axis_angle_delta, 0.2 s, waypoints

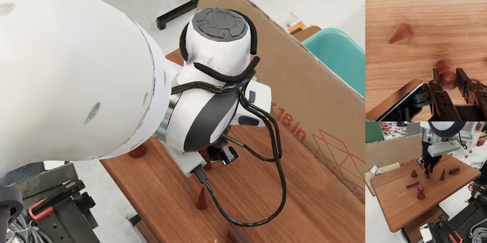R 579 48 47, 0 0 -100, 0 100 0, 28. Camera 326 -242 769, 30 44 -85, 83 -56 0

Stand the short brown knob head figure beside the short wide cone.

position: -0.1 -0.2 0.2; rotation: -0.93 0.33 -0.18 0.2; gripper: 0.0
